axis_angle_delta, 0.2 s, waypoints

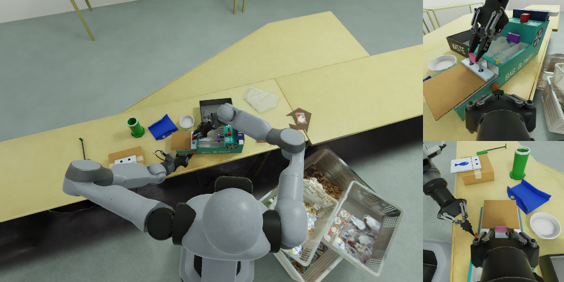R 528 190 97, -6 64 -77, 100 10 0, 29. L 441 188 33, 63 -52 -58, -64 -77 0, 0. Camera -95 41 1249, 46 3 -89, 6 -100 0

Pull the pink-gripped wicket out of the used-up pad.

right position: 0.1 0.0 1.0; rotation: 0.92 -0.39 -0.01 0.4; gripper: 0.0
left position: 0.3 0.0 0.3; rotation: -0.11 -0.92 0.38 0.6
